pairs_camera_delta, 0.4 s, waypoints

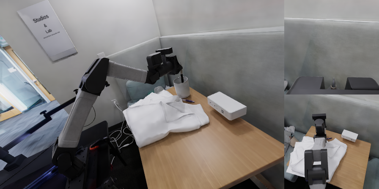R 227 -156 676, 76 -47 45, 59 20 -78, 8. Camera 477, -37 -80 -47

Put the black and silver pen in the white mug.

position x=+13 y=+45 z=+21 rotation rx=-1.7 ry=-0.8 rz=+2.7 grip=-8
